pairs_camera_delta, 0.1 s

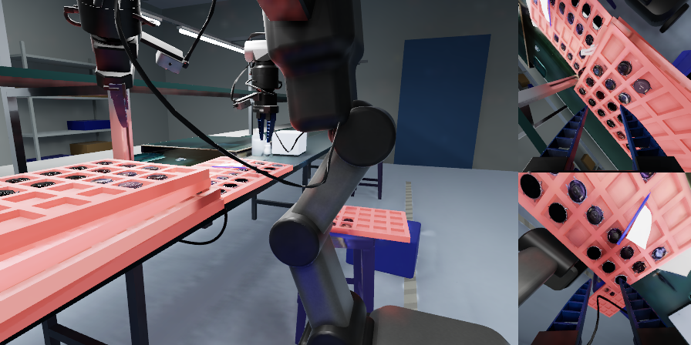R 24 -122 1103, -2 97 23, -40 -21 89, 50. L -261 -116 606, -17 75 64, 27 66 -70, 59. Camera 245, 0 -98 -21

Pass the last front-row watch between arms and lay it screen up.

done
